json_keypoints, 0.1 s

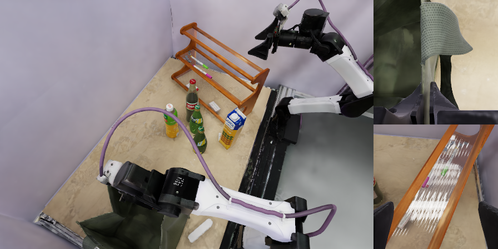R 244 -328 398, 99 -2 -17, 0 -99 11, 90. L 366 350 274, 62 0 -78, 13 -99 10, 4. Camera 177 438 874, 25 -50 -83, -90 -44 0
{"right": {"points": [125.3, -325.7, 418.1, 243.6, -273.2, 391.9, 243.5, -382.9, 403.9]}, "left": {"points": [291.3, 350.1, 367.9, 367.3, 337.9, 275.0, 364.1, 362.1, 272.5]}}

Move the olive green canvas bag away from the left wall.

{"right": {"points": [125.3, -325.7, 418.0, 243.6, -273.2, 392.0, 243.5, -382.9, 403.9]}, "left": {"points": [291.7, 348.8, 372.0, 367.3, 339.0, 278.8, 364.8, 358.7, 276.8]}}
